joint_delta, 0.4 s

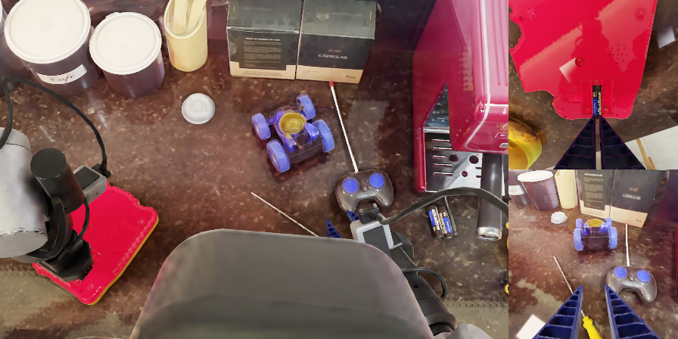R joints 14 -52 34 -146 11 41 -50, 307 -120 69, 78 41 -47, 47 -88 0, 32. L joints -65 90 -72 -138 82 74 50, 214 269 61, -4 3 -100, -47 -88 0, 7. Camera 61 -13 931, 34 2 -94, 7 -100 0

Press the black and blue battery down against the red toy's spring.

R500500500500500500500501 L521545497460473459496499
